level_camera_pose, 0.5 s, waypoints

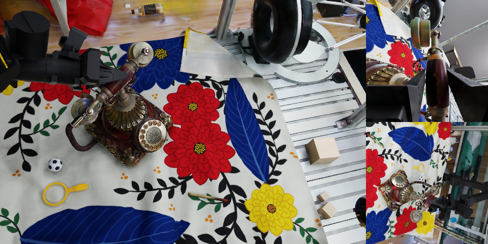R -104 560 379, 91 38 17, 42 -82 -39, 30. Camera 810, 6 90 44, 100 -6 0
R474640345591538517542418461030

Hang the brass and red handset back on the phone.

R474641345591538517542418460046
